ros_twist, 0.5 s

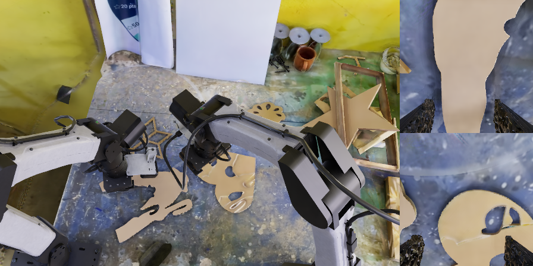R 264 -10 48, 5 6 -100, 71 -70 0, 67. L 203 196 18, 2 0 -100, -96 -28 -2, 51. Camera -79 -32 834, 47 4 -88, 9 -100 0

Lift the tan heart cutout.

right_twist: {linear: {x: 0.000, y: 0.004, z: -0.029}, angular: {x: -0.05, y: 0.04, z: 0.00}}
right_gripper: {position: 0.068}
left_twist: {linear: {x: 0.000, y: 0.000, z: 0.000}, angular: {x: 0.00, y: 0.00, z: 0.00}}
left_gripper: {position: 0.052}
